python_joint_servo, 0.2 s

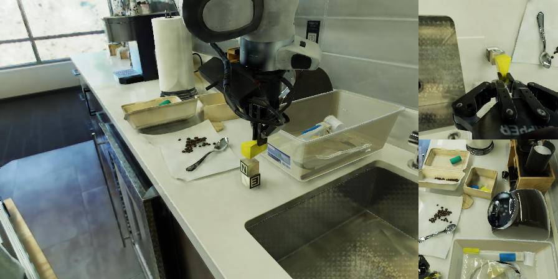R joints -22 10 5 -136 20 151 -18, 513 -136 111, 15 15 -98, 29 94 19, 13. Camera 79 -440 377, 61 65 -45, 70 -71 -6
arm.servo_j([-0.380, 0.174, 0.079, -2.375, 0.350, 2.644, -0.309])
arm.gripper.move(0.013)

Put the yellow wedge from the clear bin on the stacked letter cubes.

arm.servo_j([-0.381, 0.171, 0.080, -2.379, 0.350, 2.639, -0.308])
arm.gripper.move(0.000)
